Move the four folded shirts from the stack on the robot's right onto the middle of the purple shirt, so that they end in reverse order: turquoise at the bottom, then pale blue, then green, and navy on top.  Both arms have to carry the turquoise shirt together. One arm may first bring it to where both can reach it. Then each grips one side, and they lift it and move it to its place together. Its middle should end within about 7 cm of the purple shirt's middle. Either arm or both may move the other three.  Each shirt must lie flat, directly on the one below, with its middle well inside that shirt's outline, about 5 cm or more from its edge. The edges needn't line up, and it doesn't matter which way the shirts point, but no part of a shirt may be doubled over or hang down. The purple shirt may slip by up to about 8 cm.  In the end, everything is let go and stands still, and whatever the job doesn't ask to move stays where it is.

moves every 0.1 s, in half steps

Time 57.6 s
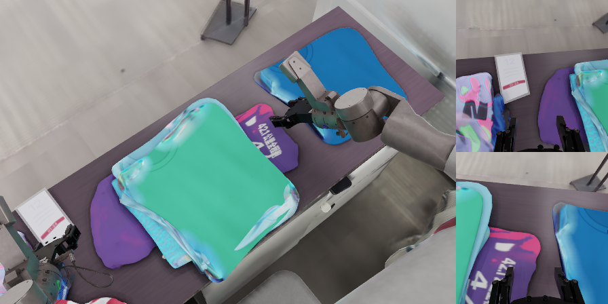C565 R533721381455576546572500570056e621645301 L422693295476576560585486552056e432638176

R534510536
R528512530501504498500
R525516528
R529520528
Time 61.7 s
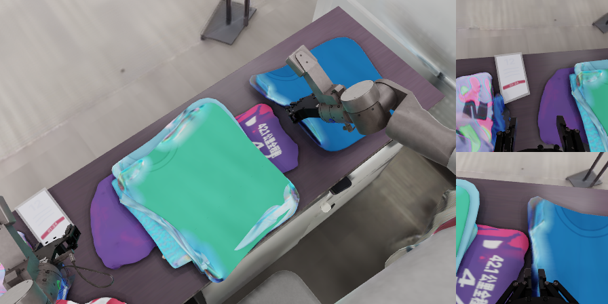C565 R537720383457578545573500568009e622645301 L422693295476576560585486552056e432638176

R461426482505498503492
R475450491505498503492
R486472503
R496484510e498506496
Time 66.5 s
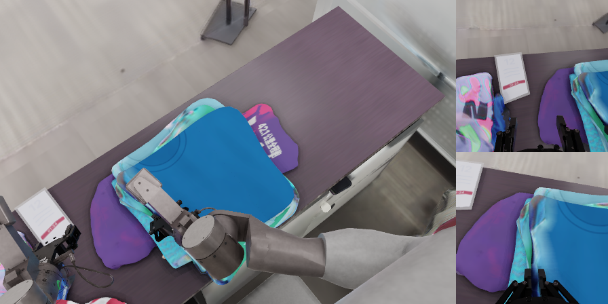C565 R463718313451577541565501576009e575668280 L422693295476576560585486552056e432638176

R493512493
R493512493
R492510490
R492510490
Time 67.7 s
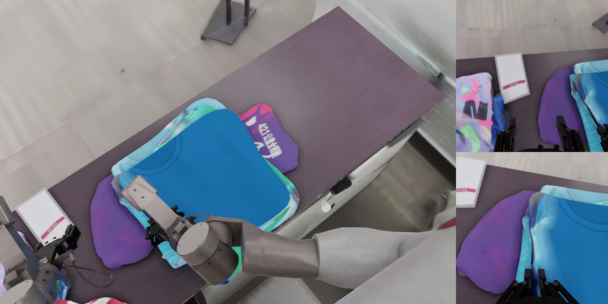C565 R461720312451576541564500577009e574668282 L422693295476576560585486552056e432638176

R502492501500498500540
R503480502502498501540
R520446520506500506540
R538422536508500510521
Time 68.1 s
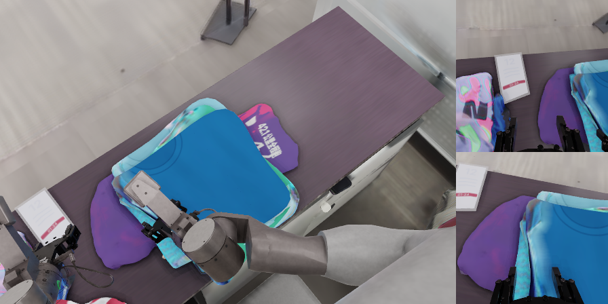C565 R464714314449574542563500577052e578667283 L422693295476576560585486552056e432638176

R548412547510500514508
R549412546510500514500
R549412543511500512500
R547412545511502512500
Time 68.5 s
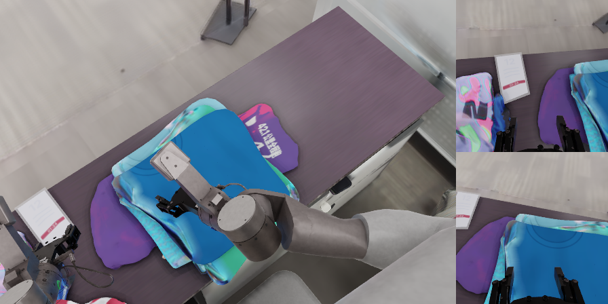C565 R473696323442566548564499577056e589666288 L422693295476576560585486552056e432638176

R529446528505500508500
R512482510
Re501502491
Re498504489
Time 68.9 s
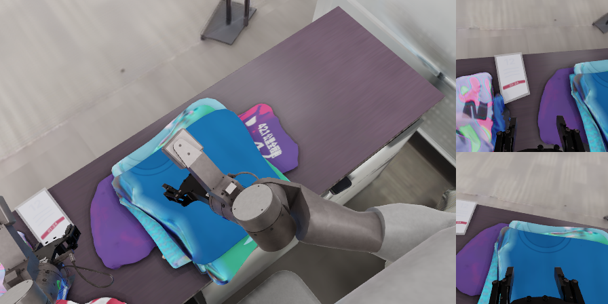C565 R476692326441564549563500577056e593665289 L422693295476576560585486552056e432638176

hold
hold
hold
hold
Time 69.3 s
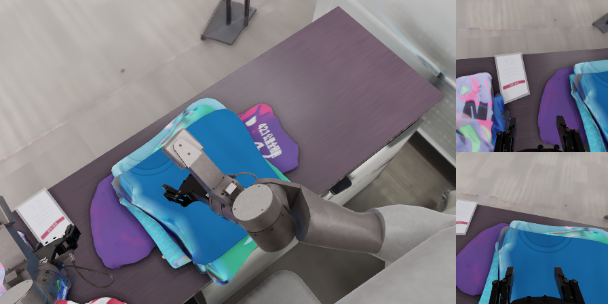C565 R476692325441564548563500577056e593665288 L422693295476576560585486552056e432638176

hold
hold
hold
hold
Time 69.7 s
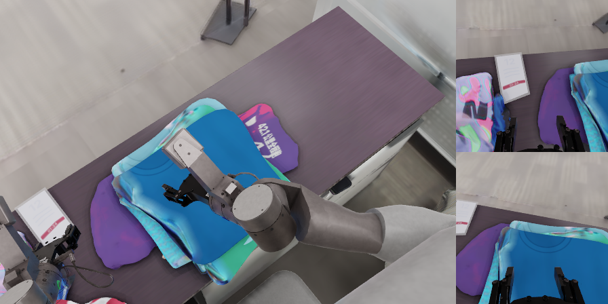C565 R476692325441564548563500577056e593665288 L422693295476576560585486552056e432638176

hold
hold
hold
hold
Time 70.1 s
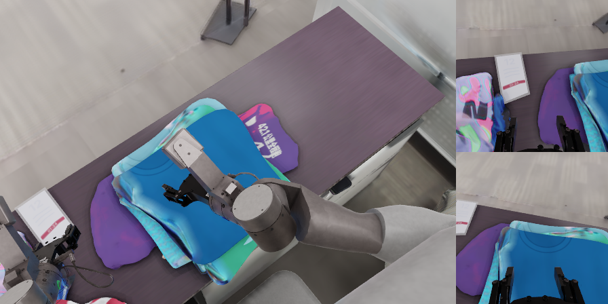C565 R476692325441564548563500577056e593665288 L422693295476576560585486552056e432638176

hold
hold
hold
hold
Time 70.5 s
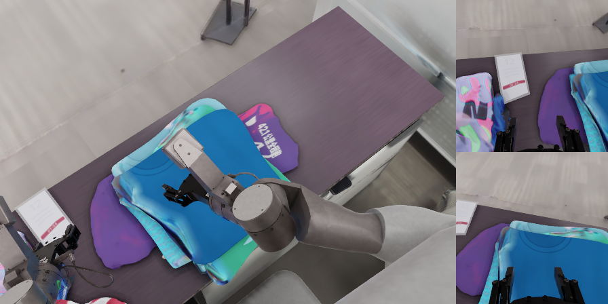C565 R476692325441564548563500577056e593665288 L422693295476576560585486552056e432638176

done
